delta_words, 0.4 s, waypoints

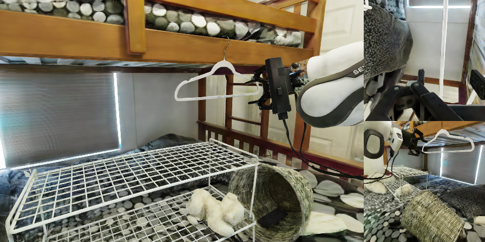R 232 57 703, -50 28 82, -14 -96 24, 65. Camera 593, 0 21 98, 100 1 0

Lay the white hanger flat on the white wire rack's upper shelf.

R left 58 down 18 away 102 tipaway 2 tipleft 1 close 16
